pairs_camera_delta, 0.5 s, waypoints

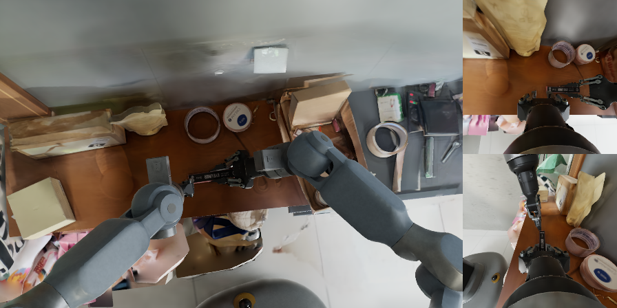R -44 55 1353, -73 19 66, -14 -98 12, 22. L -125 74 1338, 6 -9 99, 99 -14 -7, 35. Camera 1363, 0 -13 -99

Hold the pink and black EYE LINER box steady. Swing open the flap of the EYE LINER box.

R: position x=+0 y=+0 z=+0 rotation rx=-0.3 ry=+0.0 rz=-0.2 grip=-2 | L: position x=+5 y=-2 z=-7 rotation rx=+0.1 ry=+0.0 rz=+0.0 grip=+1
